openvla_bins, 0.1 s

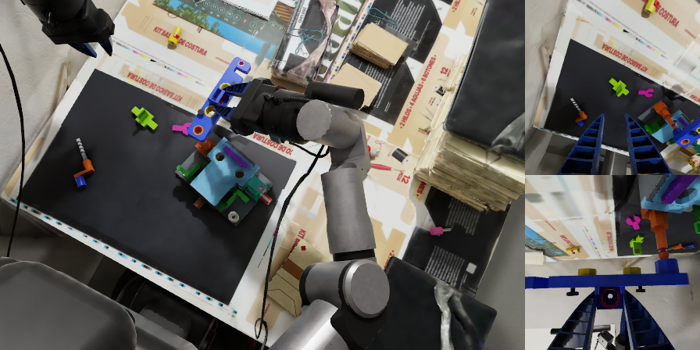R -89 -162 853, -71 -27 65, -50 84 -19, 32. L -326 -245 815, 6 27 96, 100 -8 -4, 27. Camera 971, 0 -22 -98

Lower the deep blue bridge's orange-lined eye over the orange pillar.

128 128 128 128 128 128 44 128 128 128 128 128 128 67
